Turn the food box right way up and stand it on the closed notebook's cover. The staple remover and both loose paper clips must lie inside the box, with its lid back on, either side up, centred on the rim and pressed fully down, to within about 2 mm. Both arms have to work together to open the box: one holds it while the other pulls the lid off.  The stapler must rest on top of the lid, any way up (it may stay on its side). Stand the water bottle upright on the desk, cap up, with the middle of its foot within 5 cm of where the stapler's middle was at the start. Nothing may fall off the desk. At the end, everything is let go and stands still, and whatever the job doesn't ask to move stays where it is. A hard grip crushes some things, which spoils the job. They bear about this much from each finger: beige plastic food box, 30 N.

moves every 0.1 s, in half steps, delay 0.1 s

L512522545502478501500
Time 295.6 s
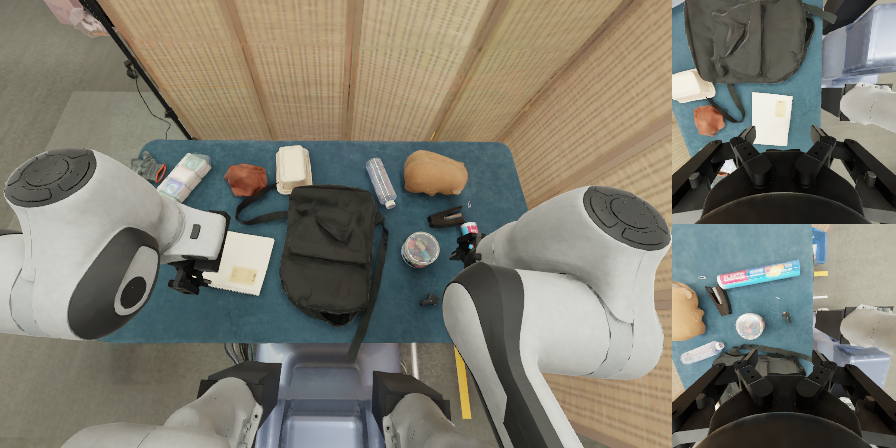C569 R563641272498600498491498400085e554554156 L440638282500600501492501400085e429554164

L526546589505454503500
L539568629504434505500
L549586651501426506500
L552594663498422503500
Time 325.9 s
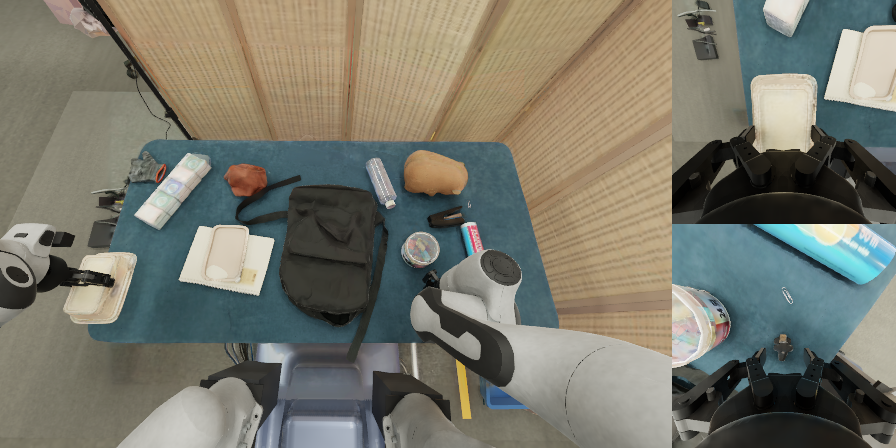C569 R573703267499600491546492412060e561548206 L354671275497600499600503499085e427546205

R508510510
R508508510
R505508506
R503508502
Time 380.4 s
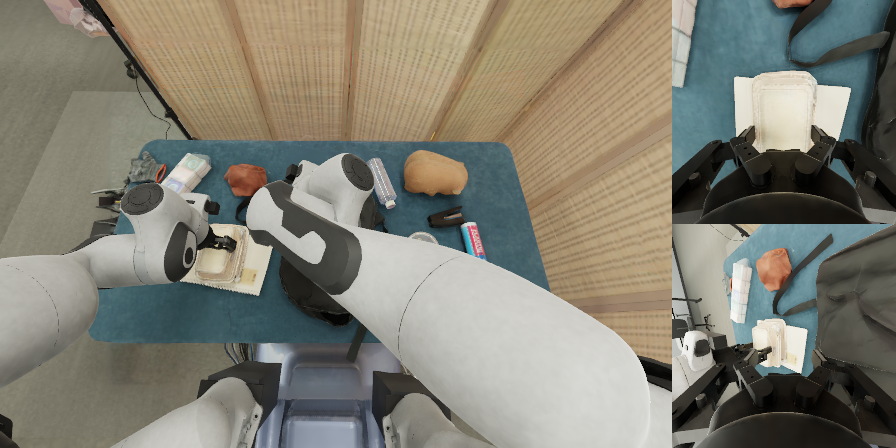C569 R462664313443582506581557491084e546553222 L417691303497600501600504492085e429549219

L504524515
L501518513
L499510512
L498506513
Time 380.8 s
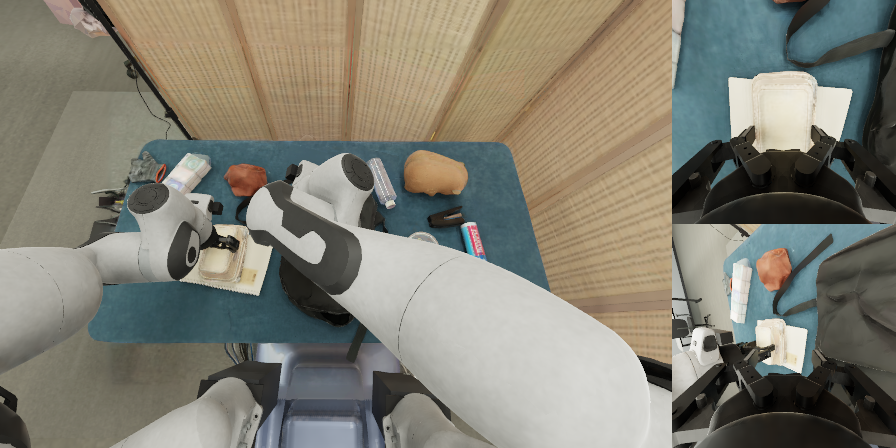C569 R462664313443582506581557491084e546553222 L418694304497600500600503492085e428549223

L498504513
L498504513
L498506510
L498506506
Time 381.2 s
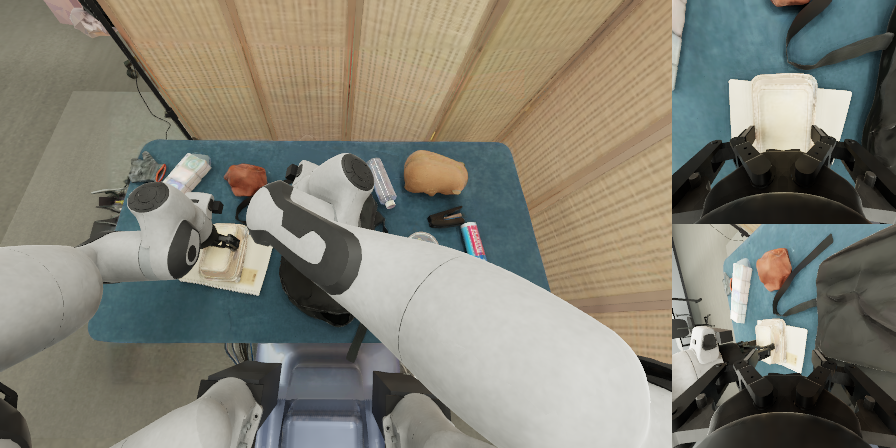C569 R462664313443582506581557491084e546553222 L418694305498600501600502492085e427550223

L498504503
L498502499
hold
hold
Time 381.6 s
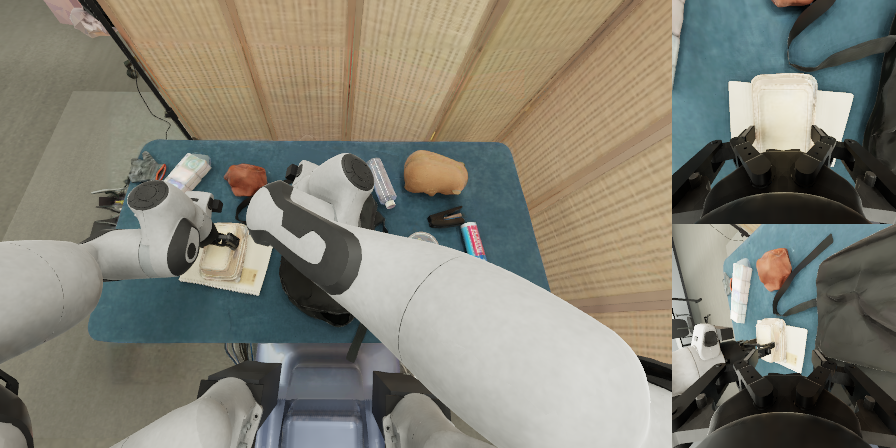C569 R462664313443582506581557491084e546553222 L417695306498600500600502493085e426550225

L502496497
L502496497
L502496497
L502496497
L502496497
L500496497
L500496497
L498496496
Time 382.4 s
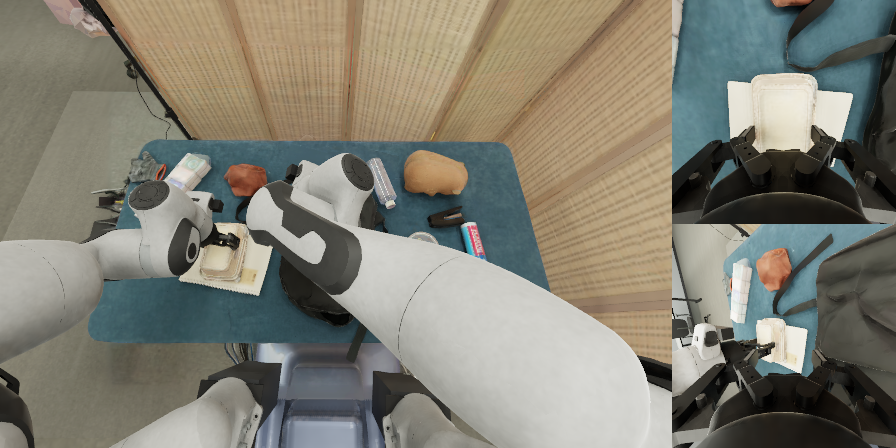C569 R462664313443582506581557491084e546553222 L418695305498600500600502492085e426550225

L500496497
L500496497
hold
L498498499502498501500
L498502499503496500500
L500504497
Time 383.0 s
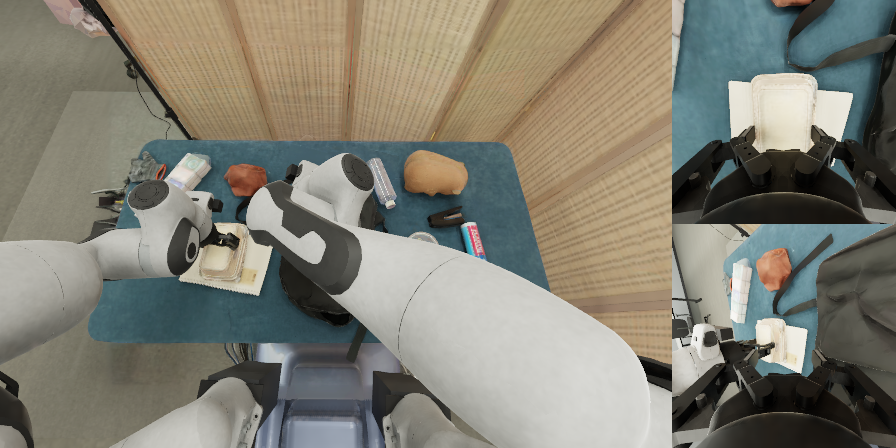C569 R462664313443582506581557491084e546553222 L417695305498600500600502492085e426550225

L501508498
L502508497
L504510498
L504512498
L504514498
L504514498
L504516498
L503514500
L504514501
